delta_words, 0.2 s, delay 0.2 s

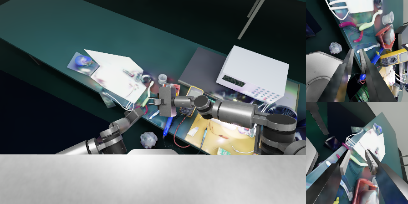R -9 706 381, -74 58 34, -4 -54 84, 27. L -82 761 310, 28 80 53, 70 -55 46, 11. Base. Camera 869, 0 88 47, 100 0 0

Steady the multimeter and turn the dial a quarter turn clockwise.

R right 0 tipaway 0 close 1 L right 0 tipaway 0 B500480499
